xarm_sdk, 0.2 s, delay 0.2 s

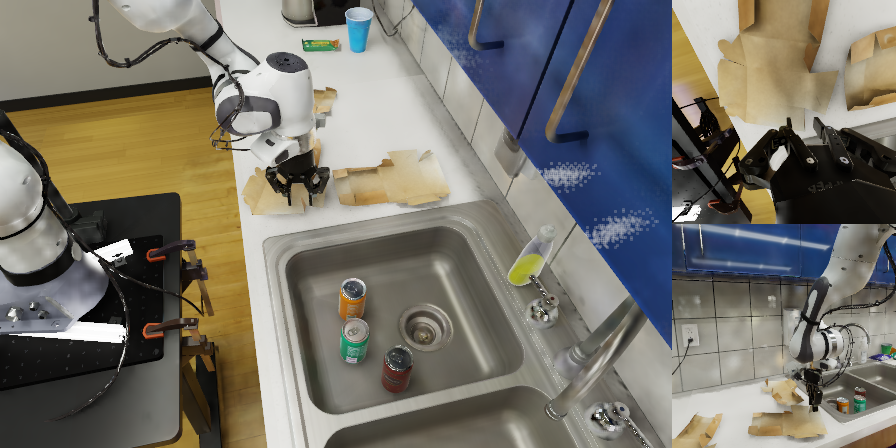R 484 125 40, 1 -1 -100, 97 -25 1, 43. Camera 407 -573 789, 14 62 -77, 97 -22 0
arm.set_servo_cartesian([483.7, 125.3, 40.5, 179.4, 0.5, 75.7])
arm.set_gripper_position(421)

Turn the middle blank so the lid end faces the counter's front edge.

arm.set_servo_cartesian([487.9, 126.3, 32.7, 179.9, 0.1, 76.3])
